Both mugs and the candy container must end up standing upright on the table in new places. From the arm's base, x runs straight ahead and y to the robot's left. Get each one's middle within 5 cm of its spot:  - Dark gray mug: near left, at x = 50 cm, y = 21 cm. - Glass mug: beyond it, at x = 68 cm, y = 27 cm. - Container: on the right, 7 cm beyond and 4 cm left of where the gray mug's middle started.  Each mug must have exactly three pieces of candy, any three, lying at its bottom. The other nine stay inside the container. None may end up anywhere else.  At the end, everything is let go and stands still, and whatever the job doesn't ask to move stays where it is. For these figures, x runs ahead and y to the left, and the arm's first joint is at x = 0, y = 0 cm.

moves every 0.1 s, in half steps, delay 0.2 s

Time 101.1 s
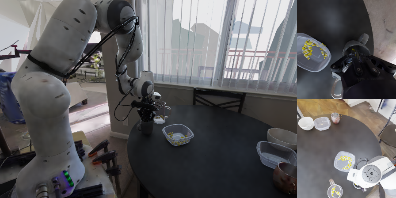C523 R498636473500600501411500546015e464484404

R499496496
R499496496
R499496496
R499496496
R499496496
R499496496
R499496496
R499496496498500501514
R499494496498500501511
R499492496498500501511
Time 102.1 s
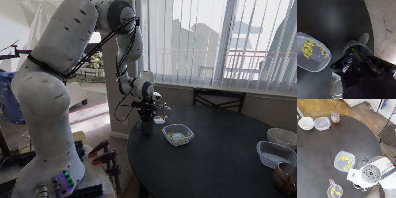C523 R498636473500600501411500546015e464485404

R499492498
R497468499
R497444499
R497422499
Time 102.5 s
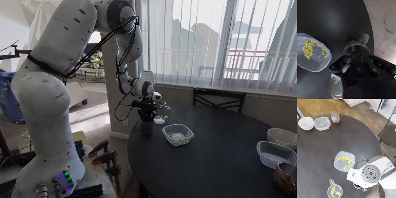C523 R499635472500600500411500546025e463483403

R496408499
R510414492
R527426486
R546456481
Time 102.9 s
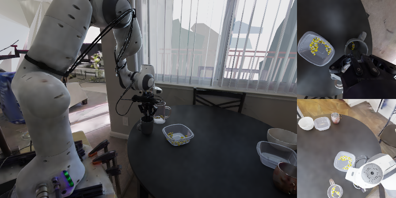C523 R501624473502600499411502546025e461479400

R561480480504498505500
R569500485504496505500
R576510493504496505500
R578522499505496507500
